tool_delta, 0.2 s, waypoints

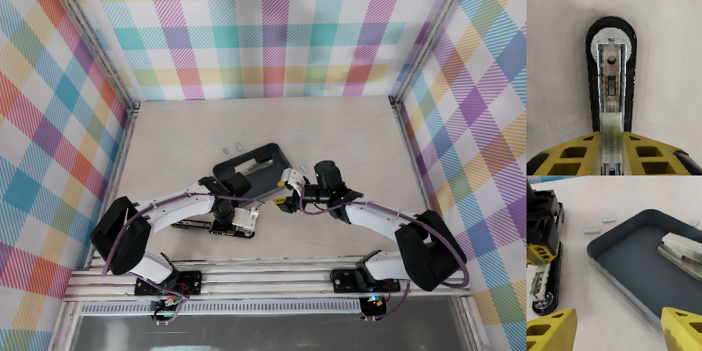R 40 827 412, -87 43 25, 28 1 96, 54. L -116 903 330, 9 100 -2, -13 -1 -99, 13. Camera 951, -1 87 50, 100 1 0

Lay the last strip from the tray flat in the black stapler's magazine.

R500500500500500500501 L501499498500500500513
